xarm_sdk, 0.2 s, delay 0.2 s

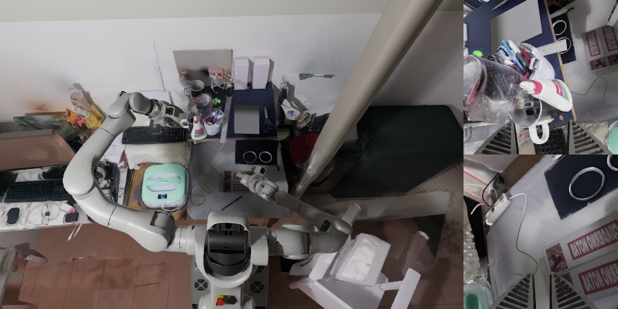R 465 -44 205, 55 40 -73, -22 -77 -59, 17. L 593 261 567, 41 -34 -85, -87 12 -47, 58. Camera -183 -16 1597, 49 1 -87, 3 -100 0
right.set_servo_cartesian([464.9, -43.9, 205.1, -141.0, -19.7, -31.5])
right.set_gripper_position(120)
left.set_servo_cartesian([592.8, 260.7, 567.2, -150.8, -14.2, -105.9])
left.set_gripper_position(411)

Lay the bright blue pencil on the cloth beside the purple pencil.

right.set_servo_cartesian([486.9, -30.7, 258.5, -137.6, -35.1, -23.0])
right.set_gripper_position(132)
left.set_servo_cartesian([593.0, 260.7, 567.3, -150.7, -14.2, -105.9])
left.set_gripper_position(424)
